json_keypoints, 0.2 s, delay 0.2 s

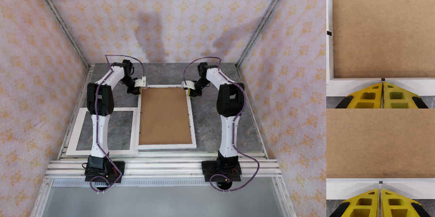R 451 -177 38, 0 41 -91, 100 0 0, 0. L 466 156 42, -1 -41 -91, -100 -1 1, 0. Camera -112 3 852, 49 0 -87, 0 -100 0
{"right": {"points": [450.8, -226.8, 146.9, 440.8, -177.0, 37.7, 460.8, -177.0, 37.7]}, "left": {"points": [467.5, 205.4, 150.7, 456.4, 155.5, 41.6, 476.4, 155.6, 41.4]}}

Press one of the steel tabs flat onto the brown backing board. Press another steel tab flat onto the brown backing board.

{"right": {"points": [450.1, -225.4, 144.1, 440.3, -175.8, 34.8, 460.3, -175.8, 34.9]}, "left": {"points": [466.6, 205.3, 144.2, 455.8, 156.7, 34.5, 475.8, 156.8, 34.3]}}
